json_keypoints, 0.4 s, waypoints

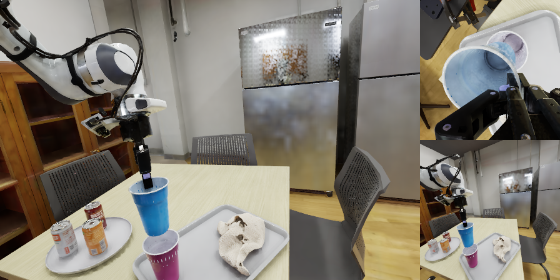R 397 -30 268, -22 -19 -96, 72 63 -29, 6. Camera -20 -358 490, 91 33 -25, 31 -94 -11
{"arm": {"points": [423.7, -6.8, 382.5, 387.6, -38.2, 271.6, 406.6, -21.7, 263.9]}}

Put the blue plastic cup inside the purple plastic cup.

{"arm": {"points": [425.9, -8.7, 322.7, 390.6, -40.7, 211.8, 409.8, -23.9, 204.0]}}
